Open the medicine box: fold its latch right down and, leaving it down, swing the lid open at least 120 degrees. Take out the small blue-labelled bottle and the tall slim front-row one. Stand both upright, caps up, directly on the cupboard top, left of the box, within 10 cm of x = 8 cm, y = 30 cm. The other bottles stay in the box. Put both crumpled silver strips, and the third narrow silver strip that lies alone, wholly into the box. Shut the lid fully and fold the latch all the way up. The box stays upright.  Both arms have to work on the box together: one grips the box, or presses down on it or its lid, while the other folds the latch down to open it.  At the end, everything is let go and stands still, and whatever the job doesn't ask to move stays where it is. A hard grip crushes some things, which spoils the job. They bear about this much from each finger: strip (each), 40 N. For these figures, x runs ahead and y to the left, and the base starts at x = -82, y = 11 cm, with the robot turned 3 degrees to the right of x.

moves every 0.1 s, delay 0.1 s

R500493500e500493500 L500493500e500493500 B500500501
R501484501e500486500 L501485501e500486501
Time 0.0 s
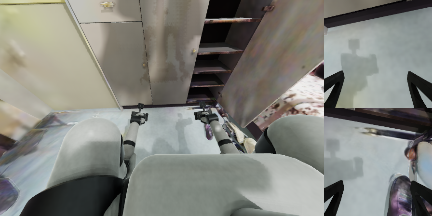C546 R586659383513567573597478504090e577604266 L451661382489568572598520496089e459604266

R501478501e500480500 L501479501e500480501
R501476501e500478500 L500477500e500478500
R501475501e499477500 L500477500e500477500
R500475501e499477500 L500477501e500477501
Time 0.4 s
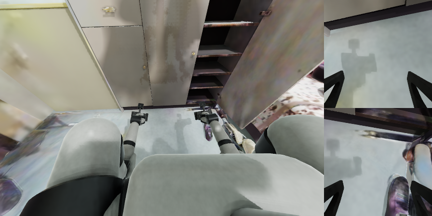C546 R582656378513567573597478503090e572602261 L447659378489568572598520495089e454602262

R501477501e500477500 L500476501e500477501
R501477500e500478500 L500477500e500478500
R501476500e500478500 L500477500e500478500
R501476501e500477500 L500477501e500477500
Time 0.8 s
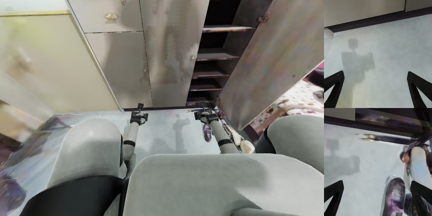C546 R584659383513567573597478504090e576605266 L449661381489568572598520496089e457605266

R501477501e500477500 L500477501e500477500
R501476501e500477500 L500476500e500477500
R501476500e500477500 L500477500e500477500
R501476500e500477500 L500476501e500477500
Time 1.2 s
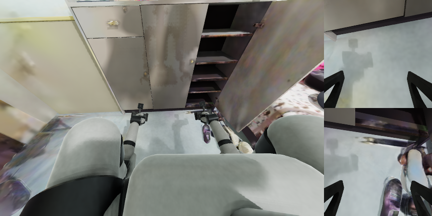C546 R588656386512567573597478504090e580601269 L453658384489568572598520496089e462602269

R501476501e500477500 L500476501e500477500
R500477501e500478500 L500477500e500478500
R501476501e500478500 L501477500e500478500
R501476501e500477500 L501477501e500477500
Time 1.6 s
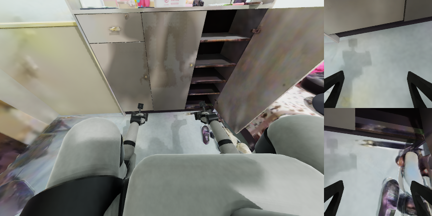C546 R584657386512567573597478505090e576603269 L448659383488568572598520497089e458603267

R501476501e500477500 L500476501e500477501
R501476501e500477500 L500476501e500477500
R501476500e500477500 L500476500e500477500
R501476501e500477500 L500476501e500477500
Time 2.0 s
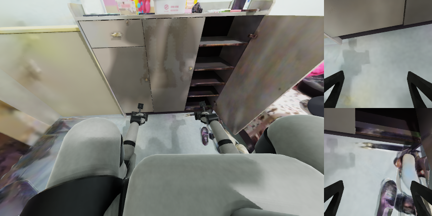C547 R582659382513567573597478503090e573605265 L447661381489568572598520496089e455605265

R500476501e500477500 L501476501e500477500
R500476501e500478500 L501476501e500477500
R500477500e500477500 L500476501e500477500
R500476500e500477500 L500477500e500477500
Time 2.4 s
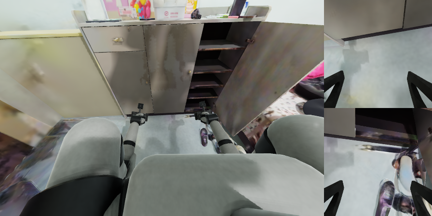C546 R580658383514567573597478502090e570604267 L445661385490568572598520494089e451604269

R501476500e500477500 L501477500e500477500
R501476501e499477500 L500476500e500477500
R500477501e499478500 L500476501e500477500
R500477501e500478500 L500477501e500477501
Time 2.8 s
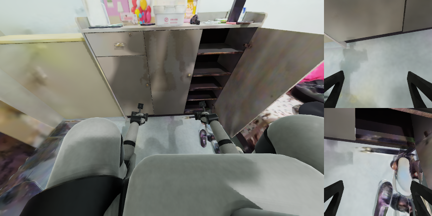C546 R584656382513567573597478503090e575601266 L449658382489568572598520496089e457602266

R501477500e500478500 L500477501e500478500
R501477500e500477500 L500476500e500477500
R500476500e500477500 L501476500e500477500
R500476500e500477500 L501476501e500477500
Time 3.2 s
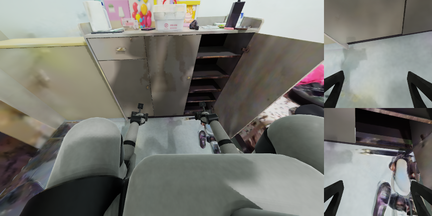C546 R582658384512567573597478504090e574604267 L447661382488568572598520497089e456604266

R501476501e500477500 L500477501e500477501
R501477500e500478500 L500477501e500478500
R500477501e500478500 L500477500e500478500
R500477501e500477500 L500477500e500477500
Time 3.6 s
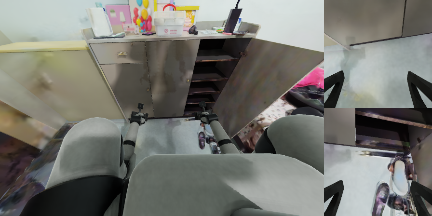C546 R587656385512567573597478504090e579602268 L452658384489568572598520496089e461602268

R501476501e500477500 L500476500e500477500
R501477500e500477500 L500476501e500477500
R501477500e500477500 L500476501e500477501
R501477500e500477500 L501476501e500477500
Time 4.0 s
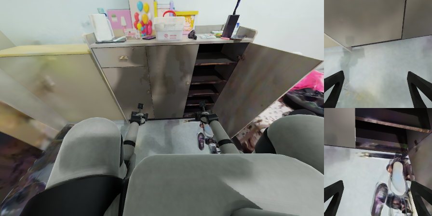C546 R584658382512567573597478504090e575604265 L449660380489568572598520496089e457604265

R501477500e500477500 L501477500e500477500
R500477500e500478500 L500477500e500477500
R500477500e500478500 L500476501e500477500
R500477500e500478500 L500476501e500477501
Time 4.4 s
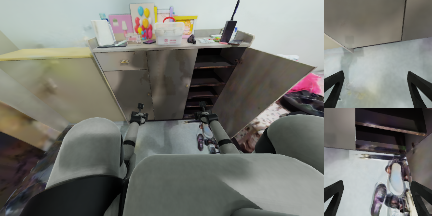C547 R585660382512567573597478504090e577606265 L450662381488568572598520497089e458606265

R500476501e500477500 L500476501e500477500
R500477500e500477500 L500476501e500477500
R500477500e500477500 L500476501e500477500
R500477500e500477500 L500477500e500477500
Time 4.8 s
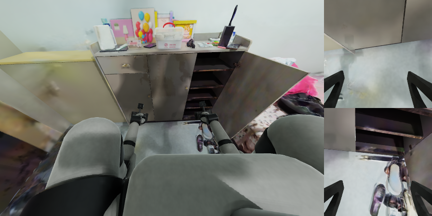C546 R581658380513567573597478502090e571604263 L446661380490568572598520495089e452605264

R500477500e500477500 L500477500e500478500
R500477500e500478500 L501477500e500478500
R500477501e500478500 L501477501e500478500
R500477501e500477500 L500477501e500477500
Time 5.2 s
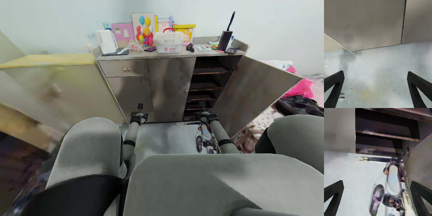C546 R580656380513567573597478503090e570601263 L444658380489568572598520496089e452602264

R500476500e500477500 L500477500e500477500
R500477499e500477500 L500477500e500477500
R500477500e500477500 L500477500e500477500
R500483501e500484500 L500483500e500483500
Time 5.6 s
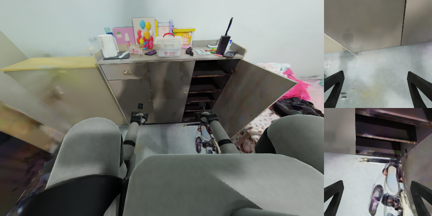C546 R582656383513567573597478503090e573602267 L447658383489568572598520496089e455602267

R500489501e500491500 L500490500e500490500
R500495500e500496500 L500495501e500496500
R500497500e500498500 L500497500e500497500
R500497501e500498500 L500497500e500498500
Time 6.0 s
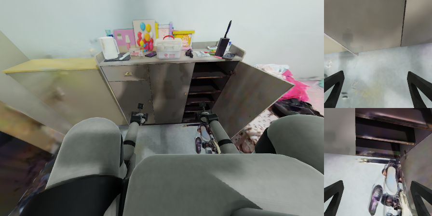C547 R585658381513567573597478503090e576604264 L450660380489568572598520496089e458604264

R499497501e499498500 Le500498500
R500498500 L500498500
R500498500
R500498500
R499497501
R500497500
R500498500 L500498500
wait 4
R500492500e500492500 L500492500e500491500
R500485500e500485500 L500485500e500484500
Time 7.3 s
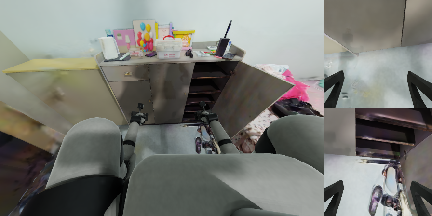C547 R585657381513567574597478503090e576603264 L450660380489568572598520496089e458603264

R500480500e500479500 L500479500e500479500
R501478500e500478500 L500478500e500478500
R501477500e500477500 L500478500e500477500
R500477500e500477500 L500478500e500477500
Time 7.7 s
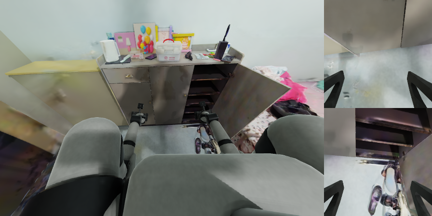C546 R580656385513567573597478503090e571602268 L445658385489568572598521496089e453602269

R500477500e500477500 L500478500e500477500
R500477500e500478500 L500477500e500478500
R500478500e500478500 L500477500e500478500
R501478500e500477500 L500478500e500477500
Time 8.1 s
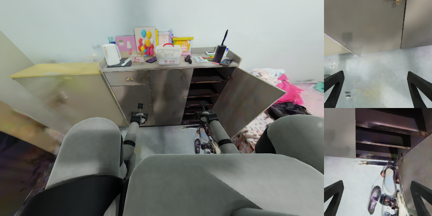C546 R582656383513567573597478503090e573602266 L447658383489568572598521496089e455602267

R500478500e500477500 L500477500e500477500
R500477500e500477500 L500478500e500477500
R500477500e500477500 L500478500e500477500
R500477500e500478500 L500478500e500478500
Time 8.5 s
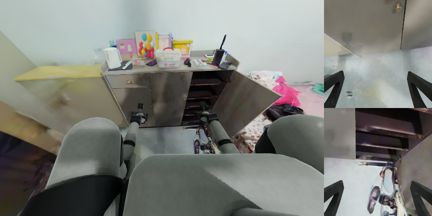C545 R585655381513567573597478503090e576601264 L450657381489568572598521495089e458601265

R500478500e500478500 L500478500e500478500
R500478500e500478500 L500478500e500478500
R500478500e500477500 L500478500e500477500
R500478500e500477500 L500478500e500477500
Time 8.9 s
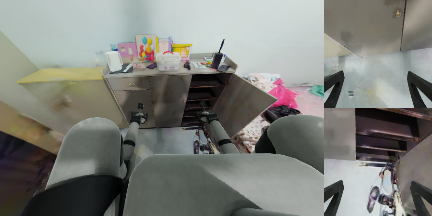C546 R584656382513567573597478503090e574603265 L449659381489568572598521496089e456603265

R500477500e500477500 L500477500e500477500
R500477500e500477500 L500477500e500477500
R500477500e500477500 L500478500e500477500
R500478500e500478500 L500478500e500478500
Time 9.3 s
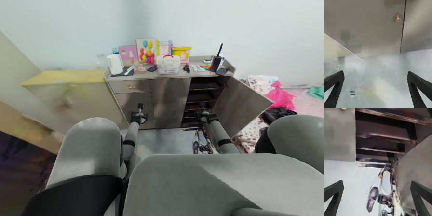C546 R585658379514567573598478501090e574604263 L449660381490568573598521494089e455604265

R500478500e500478500 L500478500e500478500
R499478500e500478500 L500478500e500478500
R500478500e500477500 L500478500e500477500
R500477500e500477500 L500477500e500477500
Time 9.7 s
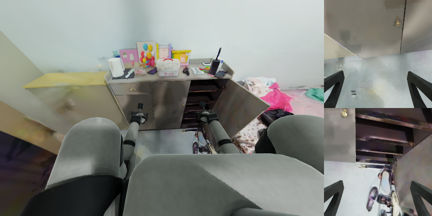C546 R580655385513567573597478503090e571601268 L445658384489568572598521496089e453602268

R500482500e500482500 L500482500e500482500
R500489500e500490500 L500490500e500490500
R500495500e499495500 L501496500e501495500
R500498500e499496500 Le501497500
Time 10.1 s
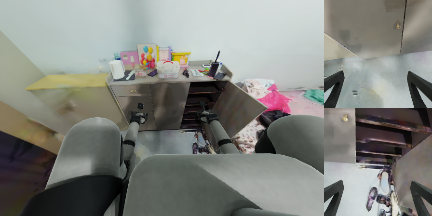C546 R579658386512567574597478504090e571604269 L444660384488568572598521496089e453604268

Re499497500 Le501497500
Re499497500 Le501497500
hold
R500498500
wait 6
R494486498498497500460 L505486494498506506481
R488473495497494499460 L511474488497512511481
R484462496497491499466 L512465485497516516490
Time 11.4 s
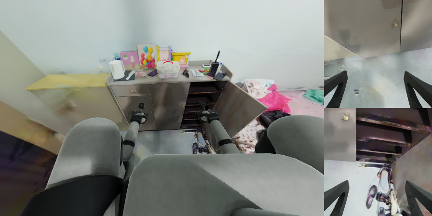C546 R578655385512568572597477506065e573604268 L447657383489569572597524491074e450604267

R482461495496490500486 L509465481495517518500
R482459494496489500500 L513464479494519519500
R481453495497489500500 L513459480495520519500
R480450495496488500500 L513453482496522521500
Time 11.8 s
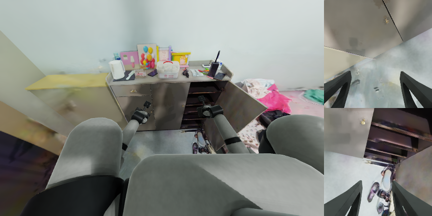C546 R571640381502573569595478521040e580601267 L454644374491572569583544465069e436597264

R478450494496487500500 L513451482496523522500
R477448495496486500500 L514452480496524522500
R476448494496486501500 L512449481497524523500
R476448494496485501500 L513449481497525523500
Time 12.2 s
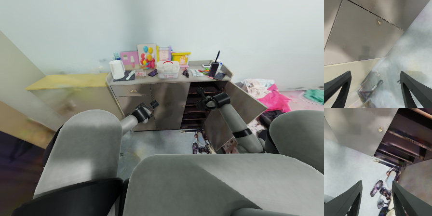C546 R562622378489577562590482539040e588593272 L463627364494575566551559437069e420578269

R476449493497484501500 L514447483497526523500
R476451492497484502500 L514447484498527523500
R476453492497485502500 L516446485499527523500
R475456492497485502500 L519449485499528522500e507416504
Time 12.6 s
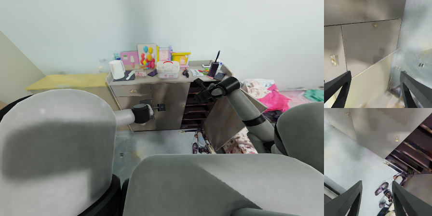C546 R551604374473580554580488558040e596581279 L471611353495579561503562421069e414548275

R474456492497484502500e517454517 L521450485499529522500e511421497
R476459491498484503500e517452514 L520452486499528522500
R480460494499486502500 L521455485499528521500
R482466494498487502500 L523461482499528519500
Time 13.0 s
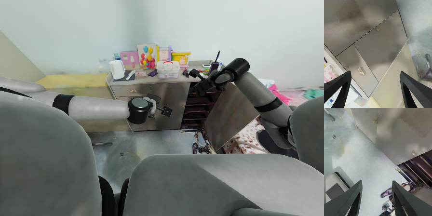C546 R540588369459581542565494575040e601566285 L480595345496581559454551427069e417520274

R477467492498485503500 L521467479499528519500
R479469494500486504500 L518470481499527519500e512460478
R480471494500487504500 L518472481498526518500e514463479
R481476493500488503500e503468503 L518473483499525517500
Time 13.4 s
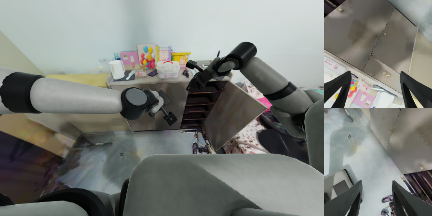C546 R531576366447579531549499587040e603554288 L490584335499582557418532452069e421505266

R481476493500489503500e502469503 L517476484499523516500
R485476496501490502500 L517479484499522515500
R485477496501490503500 L517478485500522514500e513479490
R485482495501491503500 L516482485499520512500e514479491
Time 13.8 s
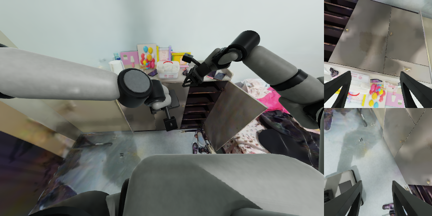C546 R523568362439576521534501594040e604546289 L497576328500584554402511482069e424497261

R486483496501492503500 L514482489500518511500
R492489499501496501500 L509489495500511506500
R497494502 L504493500501503502500
R500497502 L500496503
